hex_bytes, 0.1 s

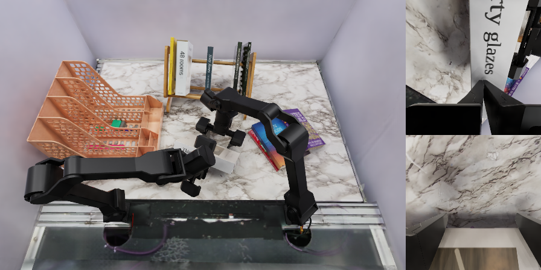R 67 825 442, -6 99 -16, 91 0 -41, 80. L 24 717 306, 48 75 45, 31 -63 71, 0. Camera 853, 1 87 50, 100 -1 0

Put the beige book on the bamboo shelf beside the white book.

80080082380080080011C7FE86B8067E1802801FFF
